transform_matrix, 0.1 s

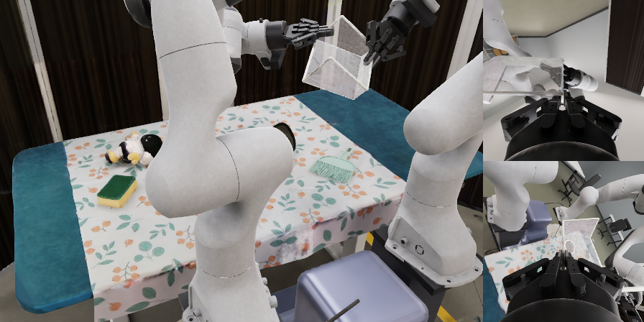R 289 -266 361, -26 75 -61, 39 66 64, 7. L 403 -199 412, -64 -75 18, 77 -60 21, 6. Camera -557 458 747, 77 -33 -54, -40 -92 0
right matrix: -0.883 0.389 -0.262 0.289 0.068 0.659 0.749 -0.266 0.464 0.644 -0.609 0.361; gripper: 0.007
left matrix: 0.050 0.771 -0.635 0.403 -0.272 -0.602 -0.751 -0.199 -0.961 0.210 0.179 0.412; gripper: 0.006

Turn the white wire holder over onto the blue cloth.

right matrix: -0.838 0.389 -0.381 0.276 0.059 0.760 0.647 -0.273 0.542 0.520 -0.661 0.376; gripper: 0.000
left matrix: -0.013 0.834 -0.551 0.387 -0.387 -0.512 -0.767 -0.192 -0.922 0.204 0.330 0.405; gripper: 0.000
